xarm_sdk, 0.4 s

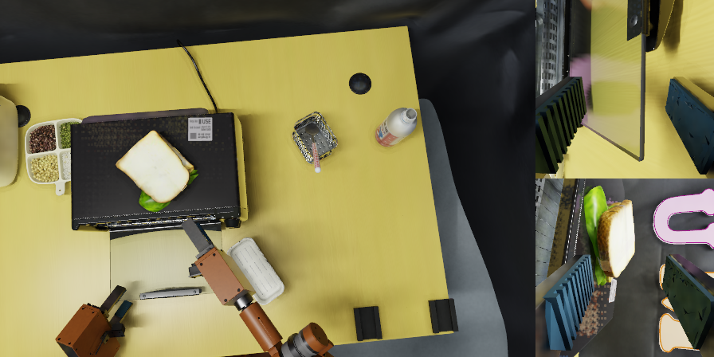R 417 80 264, 65 74 -18, 12 13 98, 44. L 222 243 53, 78 -21 -59, -62 -19 -76, 51. Camera 427 -65 1100, 14 3 -99, 20 -98 0
right.set_servo_cartesian([417.3, 79.6, 264.1, 100.4, -0.4, 138.7])
right.set_gripper_position(425)
left.set_servo_cartesian([221.8, 243.3, 52.8, -127.6, -16.4, -93.0])
left.set_gripper_position(490)

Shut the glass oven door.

right.set_servo_cartesian([433.5, -16.5, 269.9, 114.4, -1.5, 146.6])
right.set_gripper_position(421)
left.set_servo_cartesian([237.8, 249.7, 92.7, -124.7, -15.0, -93.8])
left.set_gripper_position(483)
